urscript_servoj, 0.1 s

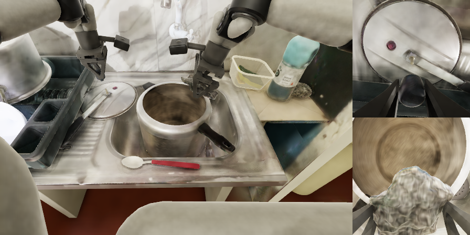R joints -70 36 -54 -116 23 71 -58, 474 0 123, 6 30 -95, 99 -14 2, 75. L joints -71 54 -55 -84 -5 30 -87, 560 307 111, 0 -1 -100, -98 -18 0, 31. Torso joints 519. Base. Camera 63 61 419, 69 0 -72, 0 -100 0
servoj([-1.2222, 0.6347, -0.9444, -2.0285, 0.4074, 1.2440, -1.0048]) # right
rq_move(43) # right
servoj([-1.2395, 0.9341, -0.9679, -1.4739, -0.0891, 0.5215, -1.5157]) # left
rq_move(168) # left
set_torso([0.519])
set_base([0.000, 0.000, 0.0000])

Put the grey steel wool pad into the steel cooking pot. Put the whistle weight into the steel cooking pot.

servoj([-1.2107, 0.5122, -0.9444, -1.9736, 0.4074, 1.2869, -0.9745]) # right
rq_move(72) # right
servoj([-1.2503, 0.9319, -0.9733, -1.4701, -0.0816, 0.5182, -1.5110]) # left
rq_move(189) # left
set_base([0.000, 0.000, 0.0004])
